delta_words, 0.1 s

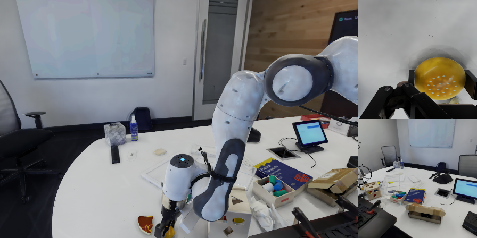R -29 668 562, -14 99 9, -53 0 -85, 68. Camera 681, 1 35 94, 100 -3 0

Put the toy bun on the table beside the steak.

R left 1 down 1 away 1 tipaway 0 close 34
